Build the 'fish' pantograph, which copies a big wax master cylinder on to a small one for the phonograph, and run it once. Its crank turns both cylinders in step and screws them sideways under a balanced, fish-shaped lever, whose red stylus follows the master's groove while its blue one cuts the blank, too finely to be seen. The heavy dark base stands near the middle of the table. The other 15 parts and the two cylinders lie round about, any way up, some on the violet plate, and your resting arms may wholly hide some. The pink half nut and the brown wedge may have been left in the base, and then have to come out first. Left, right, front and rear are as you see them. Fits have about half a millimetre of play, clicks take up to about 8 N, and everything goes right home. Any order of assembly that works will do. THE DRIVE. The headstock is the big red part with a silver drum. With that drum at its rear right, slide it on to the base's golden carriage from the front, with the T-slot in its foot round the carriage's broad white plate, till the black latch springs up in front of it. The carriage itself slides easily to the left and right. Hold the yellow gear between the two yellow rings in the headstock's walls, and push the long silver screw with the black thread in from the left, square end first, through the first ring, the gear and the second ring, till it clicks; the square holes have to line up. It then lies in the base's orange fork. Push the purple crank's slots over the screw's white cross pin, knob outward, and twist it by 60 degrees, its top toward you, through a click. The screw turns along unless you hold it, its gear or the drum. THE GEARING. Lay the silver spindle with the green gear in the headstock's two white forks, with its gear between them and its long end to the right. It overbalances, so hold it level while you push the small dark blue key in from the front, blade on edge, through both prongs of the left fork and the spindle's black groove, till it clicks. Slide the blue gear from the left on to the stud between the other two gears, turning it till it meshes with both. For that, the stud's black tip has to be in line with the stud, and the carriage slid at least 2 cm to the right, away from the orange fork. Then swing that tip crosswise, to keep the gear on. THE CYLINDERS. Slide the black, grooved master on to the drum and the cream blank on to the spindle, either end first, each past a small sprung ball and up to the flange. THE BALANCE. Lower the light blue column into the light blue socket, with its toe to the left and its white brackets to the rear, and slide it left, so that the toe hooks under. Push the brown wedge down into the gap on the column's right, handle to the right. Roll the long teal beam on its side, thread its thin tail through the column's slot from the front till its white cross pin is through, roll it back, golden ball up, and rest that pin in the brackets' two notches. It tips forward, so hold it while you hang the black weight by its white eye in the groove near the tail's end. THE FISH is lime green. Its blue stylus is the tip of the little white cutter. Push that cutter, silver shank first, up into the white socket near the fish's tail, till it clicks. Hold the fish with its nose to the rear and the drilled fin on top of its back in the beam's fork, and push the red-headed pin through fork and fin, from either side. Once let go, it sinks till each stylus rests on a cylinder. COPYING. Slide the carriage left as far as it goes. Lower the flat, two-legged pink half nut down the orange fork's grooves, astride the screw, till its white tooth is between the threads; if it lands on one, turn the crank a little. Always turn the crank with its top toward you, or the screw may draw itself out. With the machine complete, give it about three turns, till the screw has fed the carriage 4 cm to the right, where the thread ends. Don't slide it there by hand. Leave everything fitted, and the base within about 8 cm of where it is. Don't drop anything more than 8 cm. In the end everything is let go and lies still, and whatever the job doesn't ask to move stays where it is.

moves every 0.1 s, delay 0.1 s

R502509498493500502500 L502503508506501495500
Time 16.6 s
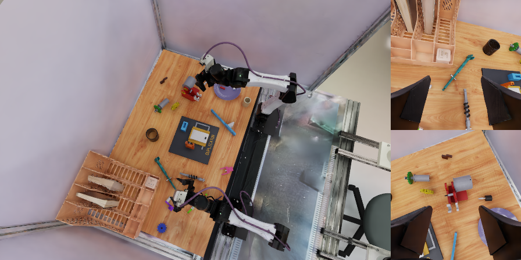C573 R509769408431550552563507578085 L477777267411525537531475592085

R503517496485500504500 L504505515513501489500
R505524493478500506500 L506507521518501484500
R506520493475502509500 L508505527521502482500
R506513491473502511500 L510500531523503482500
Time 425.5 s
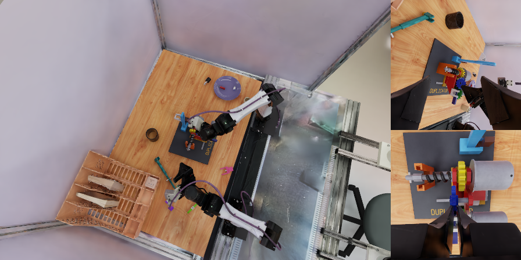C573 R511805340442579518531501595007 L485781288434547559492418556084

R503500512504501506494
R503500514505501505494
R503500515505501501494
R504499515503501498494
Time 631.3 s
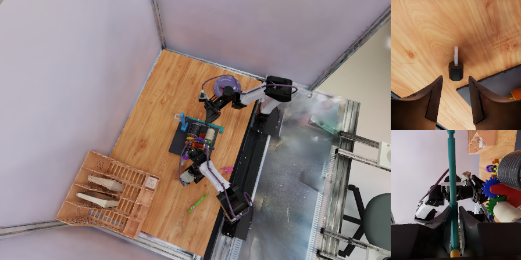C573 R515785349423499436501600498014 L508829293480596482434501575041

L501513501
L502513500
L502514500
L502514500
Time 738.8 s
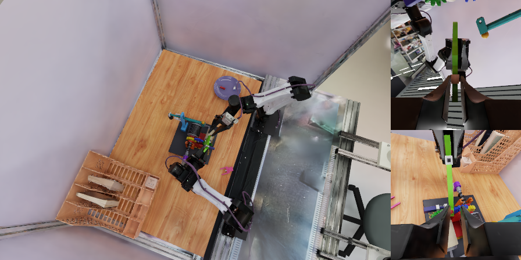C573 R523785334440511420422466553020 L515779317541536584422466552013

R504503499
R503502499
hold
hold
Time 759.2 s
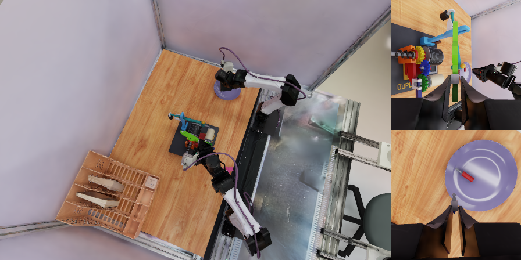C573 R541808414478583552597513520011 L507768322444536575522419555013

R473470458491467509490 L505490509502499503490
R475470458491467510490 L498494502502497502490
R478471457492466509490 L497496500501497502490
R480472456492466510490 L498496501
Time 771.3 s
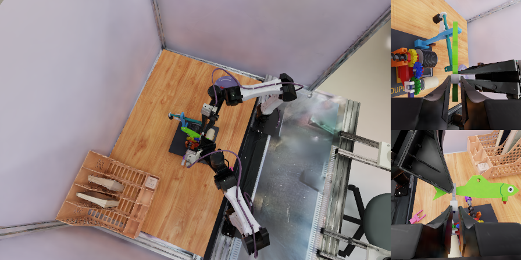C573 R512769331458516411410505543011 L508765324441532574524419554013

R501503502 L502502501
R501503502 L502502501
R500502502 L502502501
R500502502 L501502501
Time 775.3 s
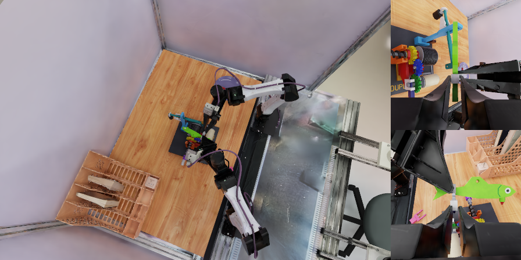C573 R514769332457515411410504544011 L510767325443534575524420555013

R501506501500500497490 L497493501
R500507500501500496490 L497492501
R500507499501500495490 L497493501
R500508499501500495490 L498492501
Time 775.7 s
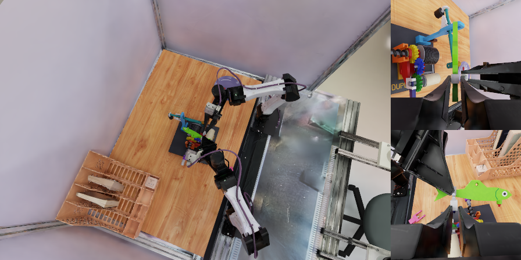C573 R514768332456514411410502544011 L510767325443534575524420555013

R500507500501500495490 L498493502
R499507501501500495490 L498493502
R499507501501500495490 L498493501
R500508501500500495490 L498494501
R500507501500500495490 L499495501
R499507501500500495490 L499496500
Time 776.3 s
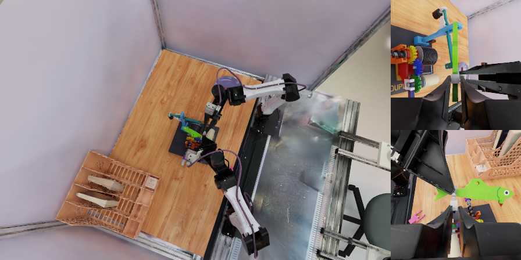C573 R514768332456514411410502544011 L510766325443533575524419554013

R500507500501500495490 L500497500
R499505500500500496490 L500497500
L500498500
L500497500
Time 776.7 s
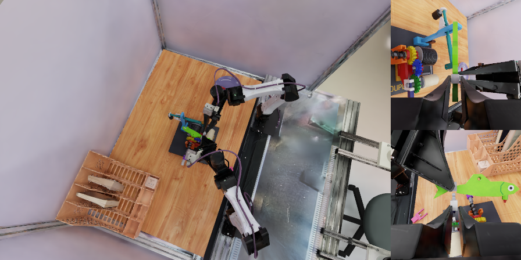C573 R515770332457516411411506544011 L510766325443533575524419554013

R500498500 L500498500
R500498499 L500497500
R500498499 L500498500
R500498500 L500498500
R500498500 L500498500
R500498500 L500498500
R500498499 L500498500
L500498500
R500500500
R499501500
hold
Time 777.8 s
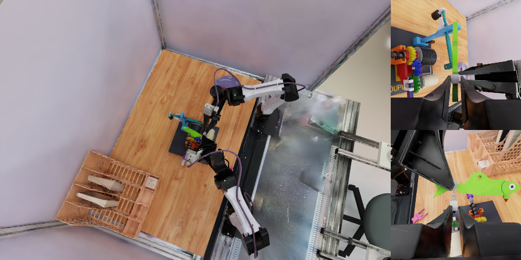C573 R515770332457516411411507544011 L510766325443532575524419553013

hold
R500502500
R500502500
R500503500
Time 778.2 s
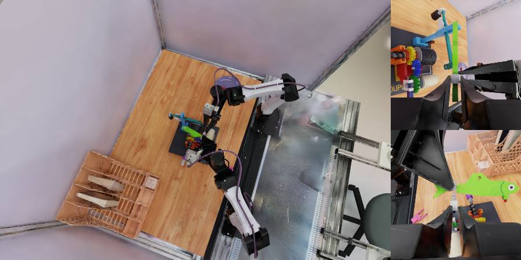C573 R514770332457516411411506544011 L510766325443532575524419553013

R501503500
R501503500
R501504500
R501504500
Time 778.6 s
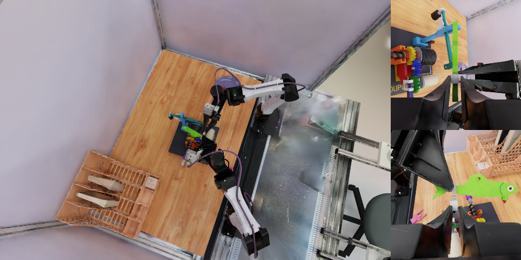C573 R514770332457515411411505544011 L510765325443532575524419553013

R501504500
R501504500
R501504500
R501503500
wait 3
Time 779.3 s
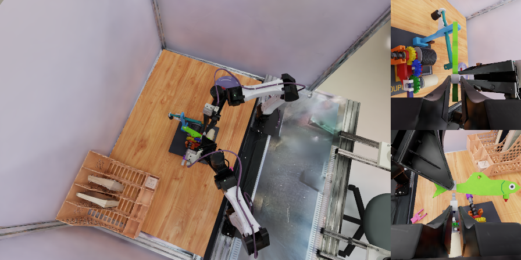C573 R514771332457516411411506544011 L510765325443532575524419553013

hold
R500499500
R500498501
R500498500
R500498500
R501498500
R500498500
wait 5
R500498500
R500498500
R500497500
R500497500
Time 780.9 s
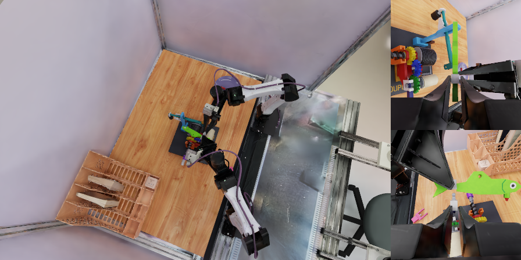C573 R515771332457516411411507544011 L510765325443532575524419553013

R500497500
R499497500
R499496499
R498494498
R498495498
R499497499
hold
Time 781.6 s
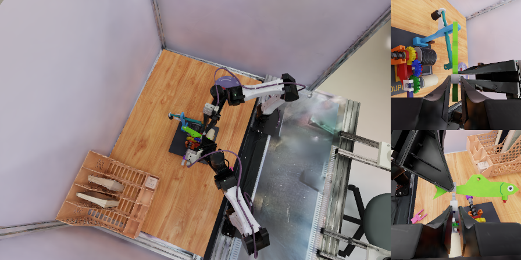C573 R514769332457515411411506544011 L510765325443532575524419553013

R500502499
hold
hold
R499501499
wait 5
R501502499
R503503499
R503503499
R503503500
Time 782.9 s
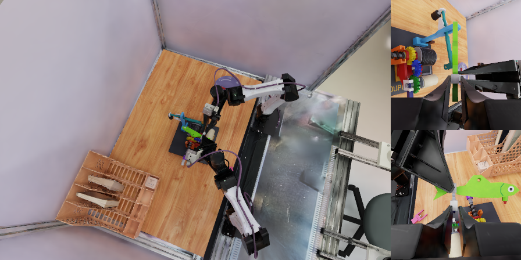C573 R514769331457516411411506545011 L510765325443532575524419553013

R503503501
R503503501
R503503501
R503503501
R503503501
R503503501
R502502501
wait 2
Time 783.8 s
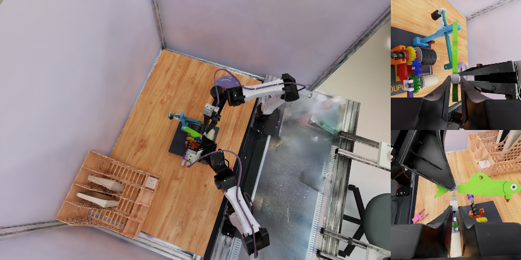C573 R515770331457516411411507545011 L510766325443532575524419553013

hold
hold
hold
hold
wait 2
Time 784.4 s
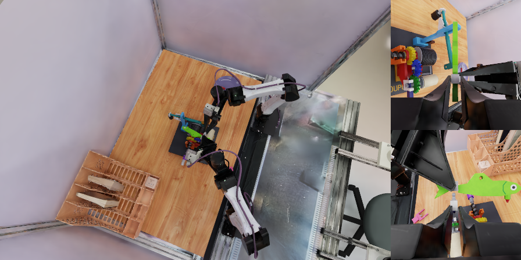C573 R515770331457516411411506545011 L510766325443532575524419553013

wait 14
R500500500501500501490
hold
hold
hold
hold
hold
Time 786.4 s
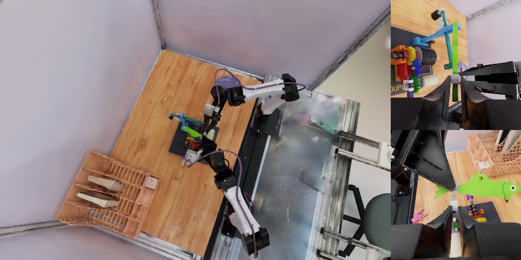C573 R515770331457516411411505544011 L510766325443532575524419553013

hold
hold
hold
hold
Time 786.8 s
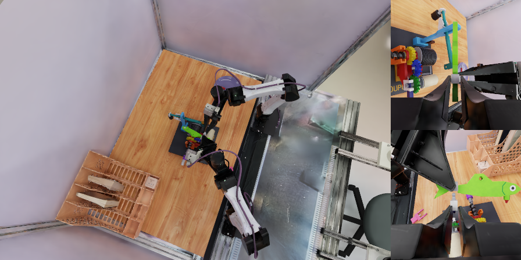C573 R515770331457516411411505544011 L510766325443532575524419553013

hold
hold
hold
hold
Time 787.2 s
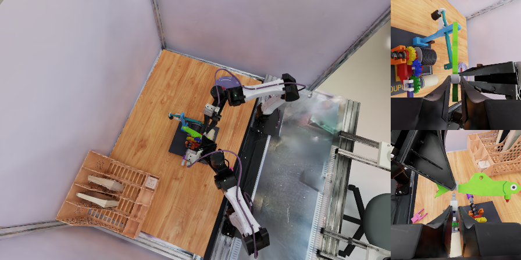C573 R515770331457516411411505545011 L510766325443532575524419553013

hold
R499499499
R499498499
R499497498
R499496497
R499497497
R499496497
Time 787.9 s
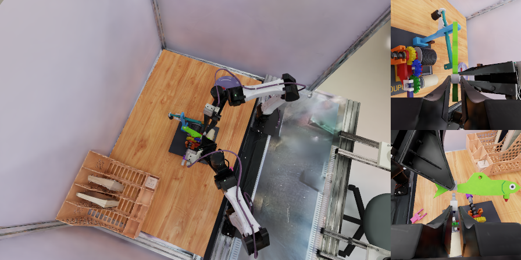C573 R515770332456517412411505545011 L510766325443532575524419553013

R499496497
R499496497
R499496497
R499496498
R499498499
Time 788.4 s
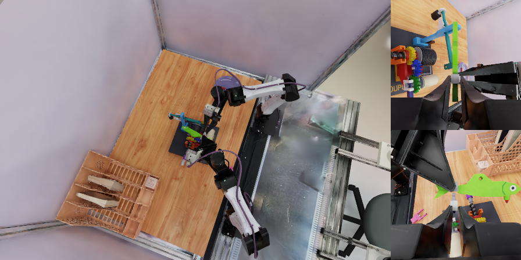C573 R515770331456516412411505545011 L510766325443532575524419553013

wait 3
R499502499
R499503498
R499503499
R499503499
R498502498
R498501497
R497499496
R497498495
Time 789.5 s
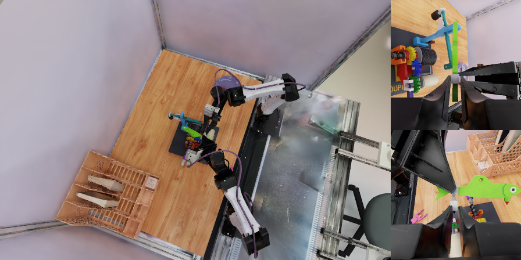C573 R515770330457517411411505545011 L510765325443532575524419553013

R497497496
R498497498
R499497499
R499498499
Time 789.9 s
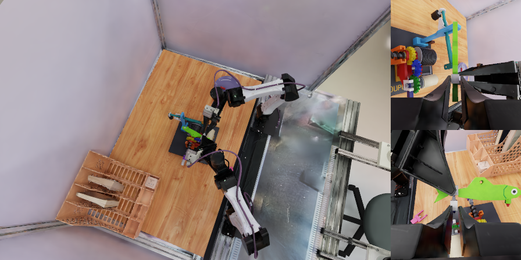C573 R514770330456517412411505545011 L510765325443532575524419553013

R499498499
R499498499
R499498499
R499498499
R499498500
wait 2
R498496499499498499490 L501502500499500500490
R497493498498497498490 L502504501498501499490
R497491497498497499490 L502505501
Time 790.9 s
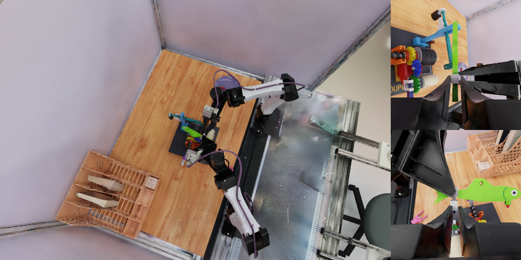C573 R513769329457517411411506544011 L509765325442532575524419553013

R498491498498498499490 L503506501
R500492499499499501490 L505510501497502498490
R501492500500500502490 L505512501497502498490
R501492501501502505490 L506513501496503498490
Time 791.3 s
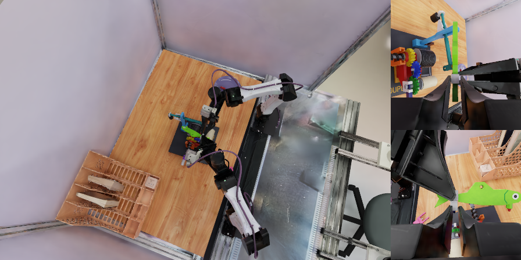C573 R513767328459516410410508543011 L509764325442531575524419553013

R501491501501503507490 L507515501496503497490
R500491501502504507490 L507515501496503497490
R501491501502504508490 L507515501496503497490
R501492501501502506490 L508515502496504497490
R502493501500499504490 L508516502495504497490
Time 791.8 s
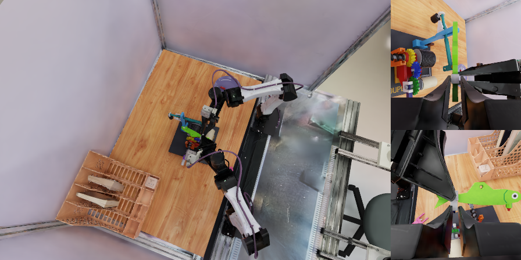C573 R512767328457516411411507544011 L509764325441531575524419553013

R502493501500499504490 L508516502495504497490
R501493501500499504490 L508516502495504497490
R501493502500499504490 L507515502496504497490
R501493502500499505490 L507514502496503497490
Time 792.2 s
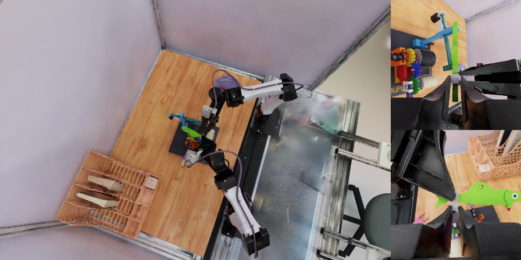C573 R512767328457516411411507544011 L509764325442531575524419553013

R500492501500499505490 L506513502496503498490
R500491501499499506490 L506512502497503498490
R500491500499499506490 L505511502497502498490
R500490500499499506490 L505511501497502498490
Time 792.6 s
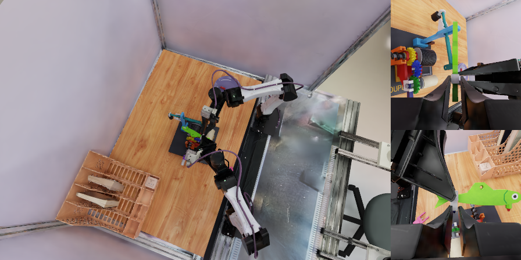C573 R513768328457517411411508544011 L509765325442532575524419553013

R501491499499499505490 L505511501497502498490
R501491499499499505490 L505510501497502498490
R501491499499499505490 L505510501497502498490
R501491499499499505490 L505510501497502498490
R501491499499499505490 L505509501497502498490
R500492499499500504490 L505509500497502498490
R500492500500500503490 L505509500497502498490
